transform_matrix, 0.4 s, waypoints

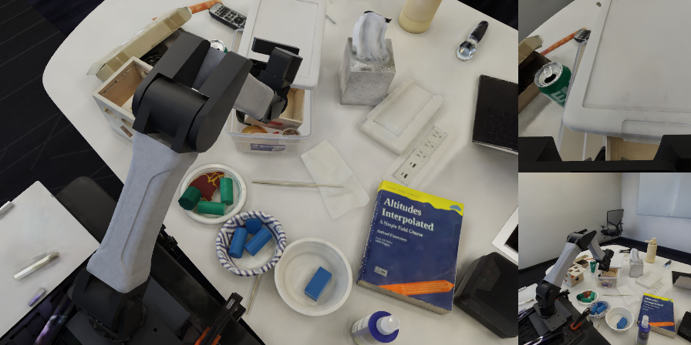R 513 179 104, 50 65 -57, 61 -73 -29, 32. Camera 77 -204 836, 35 29 -89, 65 -76 1
matrix: 0.607 0.614 0.504 0.513 0.208 -0.735 0.646 0.179 0.767 -0.288 -0.574 0.104; gripper: 0.032

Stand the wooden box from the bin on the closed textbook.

matrix: 0.618 0.593 0.516 0.516 0.192 -0.750 0.633 0.180 0.763 -0.292 -0.577 0.100
